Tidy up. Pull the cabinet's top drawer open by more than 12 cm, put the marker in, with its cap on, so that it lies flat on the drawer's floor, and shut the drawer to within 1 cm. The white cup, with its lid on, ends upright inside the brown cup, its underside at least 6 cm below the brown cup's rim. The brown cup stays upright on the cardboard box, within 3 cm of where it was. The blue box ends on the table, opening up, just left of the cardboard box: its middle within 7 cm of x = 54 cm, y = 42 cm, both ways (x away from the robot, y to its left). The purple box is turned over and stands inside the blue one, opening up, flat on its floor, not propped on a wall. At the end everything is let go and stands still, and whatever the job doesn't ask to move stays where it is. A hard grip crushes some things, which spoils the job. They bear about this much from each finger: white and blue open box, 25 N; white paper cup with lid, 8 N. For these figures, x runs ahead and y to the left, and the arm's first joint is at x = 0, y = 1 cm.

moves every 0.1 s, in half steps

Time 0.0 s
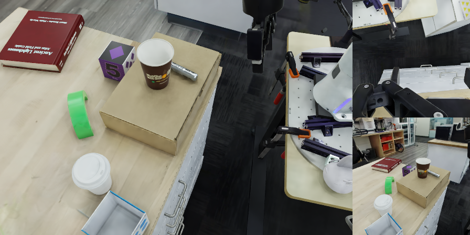C558 R550612355522594473458484411088e649513373

R489526480498488501460
R479552458493478502460
R468580438491470504460
R465586435490466505460
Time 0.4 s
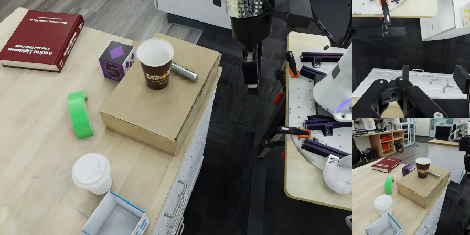C558 R546624346525593472475479406059e638511374

R463580433493464508468
R464580431495464509478
R467576434499464510488
R471574437500464513500
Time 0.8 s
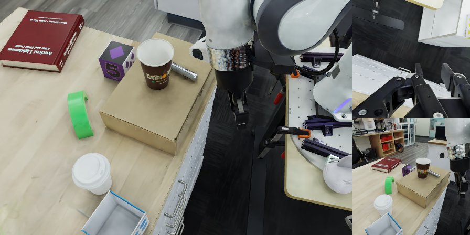C558 R539641332526594477504475403032e618511372

R473568442506466514500
R475564443508466517500
R478558448511468518500
R479554450513470519500
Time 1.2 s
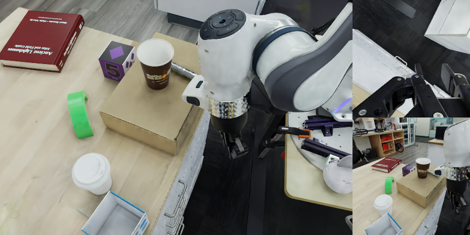C558 R535655321518598489531484406032e605514368

R482548455517472522500
R482546453517474522500
R487542459519476522500
R485538464518476524500
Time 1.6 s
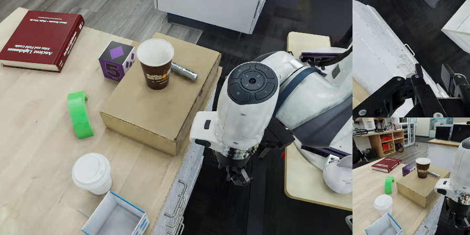C558 R533663312506600501548498412032e597517364

R487532467519476527500
R491530468521478527500
R490526470521482527500
R488522471521482527500
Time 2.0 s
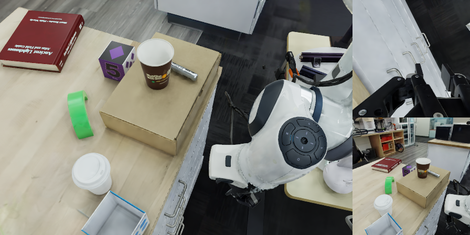C558 R531670305484597517562523425032e593522356

R489522474521482527500
R489520472521482529500
R488522476521482529500
R485520479521482529500
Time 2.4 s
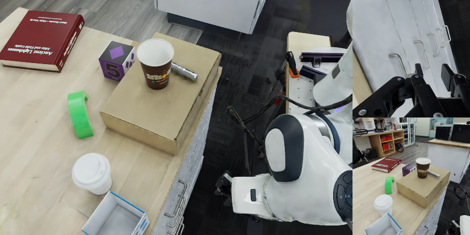C558 R530674300462588528565547440032e592526346

R480522482521482529500
R478522481521482529500
R475522486521482529500
R474522488521482529500
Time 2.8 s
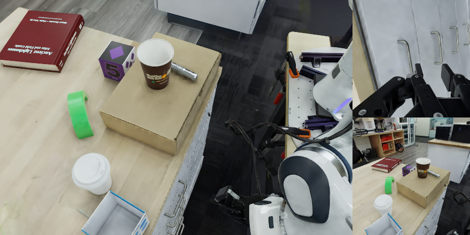C558 R526679297441573534560568458032e591533336

R471522493519482527500
R468522497519482527500
R466520502516484523500
R470518504513486520500
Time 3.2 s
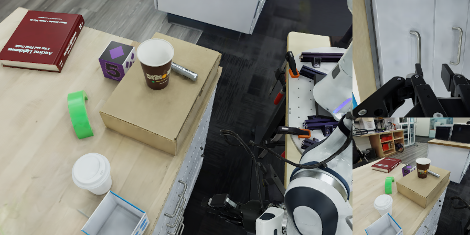C558 R520684297425557534551582475032e591541327

R476512503510490515500
R478506504507492512500
R487502500503496505500
R494500498
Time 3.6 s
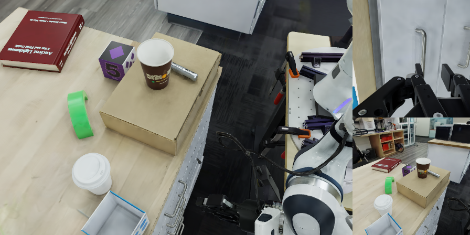C558 R517686299420550533546587481032e590545324

R497498497
hold
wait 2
R477512506
R455524512500502500500
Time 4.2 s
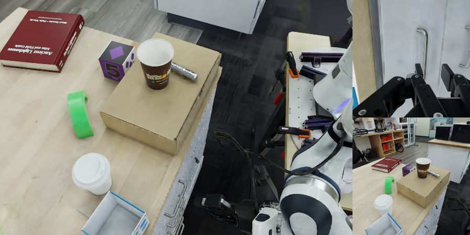C558 R514686299420550534546586481032e590545324

R460524509
R469520506
R479512502
R471516508
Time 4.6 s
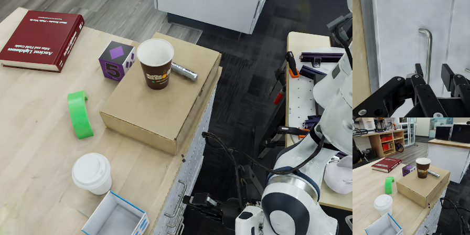C558 R508690301421550534547586481032e586549323

R478516504
R485508502
R487506500
R486510504
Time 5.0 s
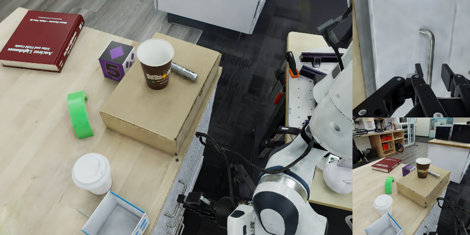C558 R504692302421550534547586481032e584551323

R486512504
R489508503
R489506503
R487506502
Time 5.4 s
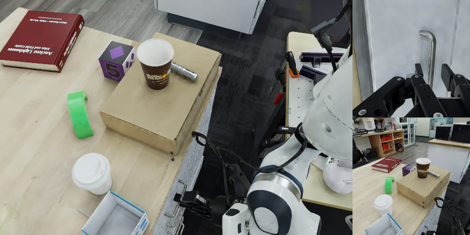C558 R502694304421550534547586481032e583553323

R491506502499500502468
R494504498499500502468
R499502498499500502472
R499500498500500500482
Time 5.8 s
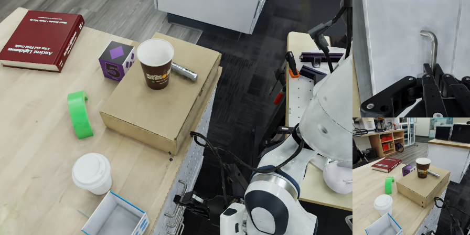C558 R501694304421550535546587480009e582554323

R501502498500500500492
R501502498500500500491
R522502488499500496491
R546502478498500493491
R572502469492498483491
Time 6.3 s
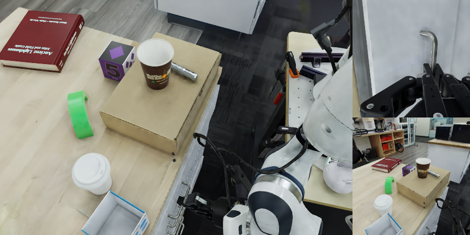C558 R506694302422553534549585480009e583552324

R582504464488498476491
R567504470488498476491
R556504473490500476491
R560502472490500476491
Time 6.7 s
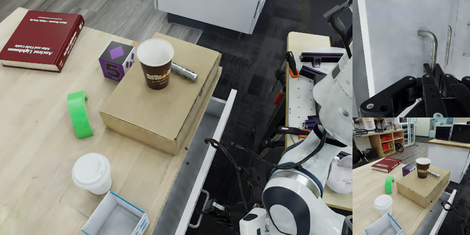C558 R517695297430565530560576475009e585547326

R570504468489500474491
R575502466489500474491
R572502467489500474491
R560502472490500476491
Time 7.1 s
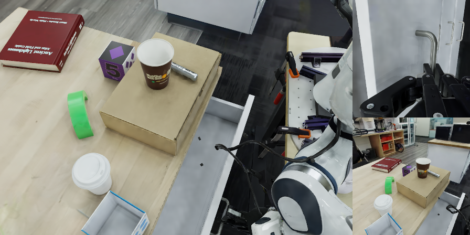C558 R533695290445580524574560469009e585541331

R551502475491498481491
R542502479492500485491
R539502480492500485491
R530502484495500488491
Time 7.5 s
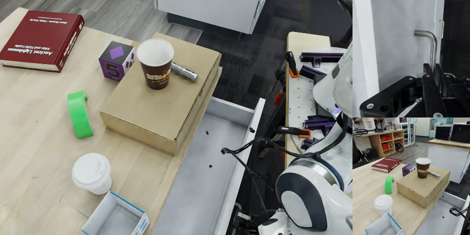C558 R540695287454586521579551466009e585539333

R525502486496500491491
R522502488496500493491
R522502488496500493491
R522502488496500493491
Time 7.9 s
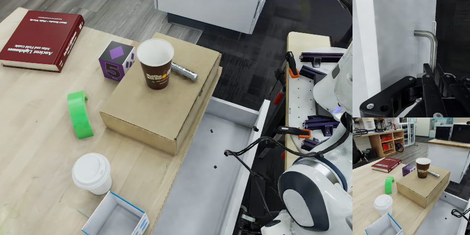C558 R543695286457588519581547465009e585539333

R520502489496500493491
R518502489496500493491
R515502490495500494491
R513502491497500497514
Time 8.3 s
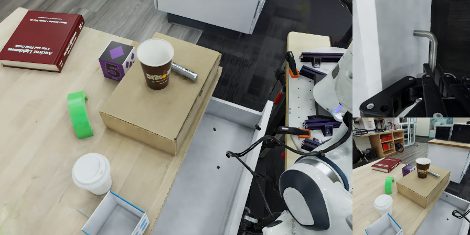C558 R546695285460590518583544465009e585539334

R511502491497498497511
R508502494499500498511
hold
hold
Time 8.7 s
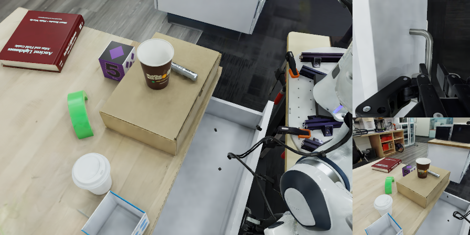C558 R547696284461591517583542464020e585538334

hold
hold
R511470497
R523438492
R526400503498512499500
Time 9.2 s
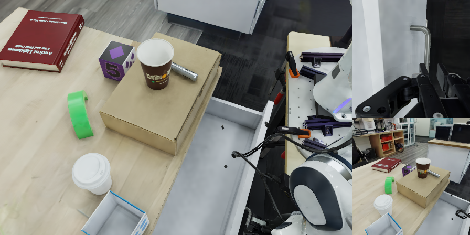C558 R550687282462591517583542462020e589533338

R522390519494522498500
R512390531493528496540
R509392534493530496540
R505394533493532496540
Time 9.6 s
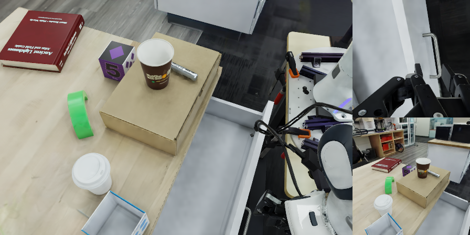C558 R552667287466592519575539446033e600520350

R499394531490534497540
R487402531489536495540
R481406530491536495536
R469418526491534495527
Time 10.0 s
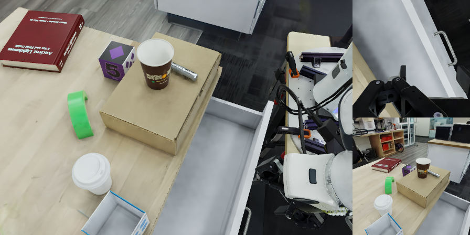C558 R549646293474594520558532425071e615513361

R462422522490534497517
R450432523488536497508
R444438521491534495500
R435448516491534495500
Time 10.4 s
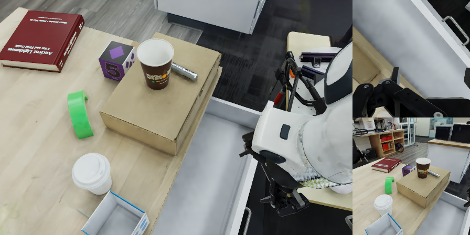C558 R537630298482596519534524409088e618511366

R427452514491536495500
R417464511489536495500
R411470511490534497500
R401478511490534497500
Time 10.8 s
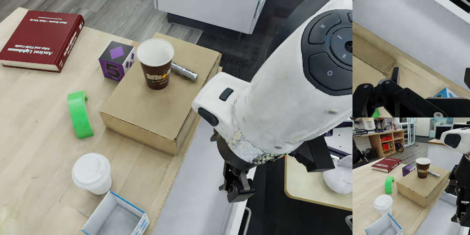C558 R519622301488598515509516402088e610513365

R398484507491536495500
R391492503491534495500
R389496503490532497500
R391498501490532497500
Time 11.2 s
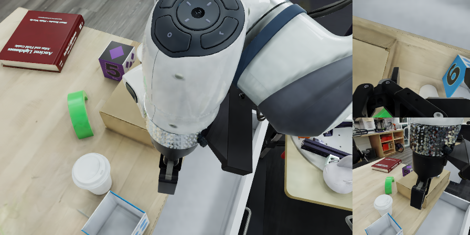C558 R496621303494599510484509402088e595519361

R393496504491532495500
R391496503493530496500
R389498503492530498500
R396500501492530498500
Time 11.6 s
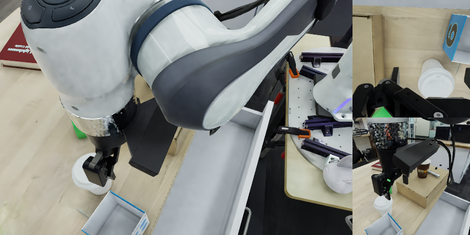C558 R473621304498600505462503408088e579530358

R399502502493528496500
R416512500495522496500
R429522500494518498500
R459528498496512499500
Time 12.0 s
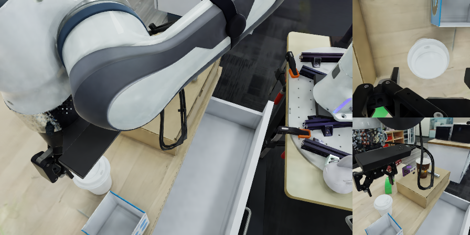C558 R456625305500600500448500415088e566544355

R479530500
R495516496
R499502496
R501494498
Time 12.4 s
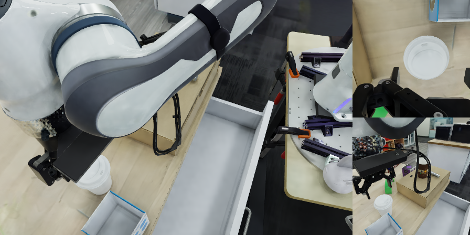C558 R455629304501600500447500415088e564547354

R500496500
hold
hold
R500524500
R500546500
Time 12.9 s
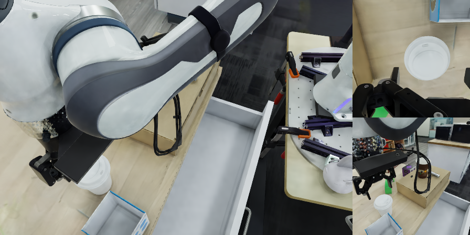C558 R455629305501600500447501415088e564547354

R498542499
R496532499
R501522498
R501532498
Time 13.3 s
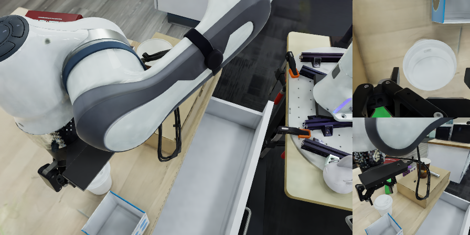C558 R455638304501600500447501415088e563549354

R498524499
R498514501
R499510502
R500516500
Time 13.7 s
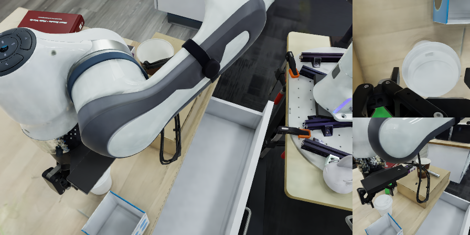C558 R455642305501600500447501415088e562550354

R498516499
R498512499
R498510499
R500510500
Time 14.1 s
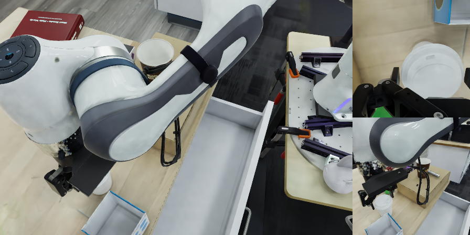C558 R455644304501600500447501415088e562551354

R500508500501502502491
R500506500501502502491
R500502500499500502494
hold
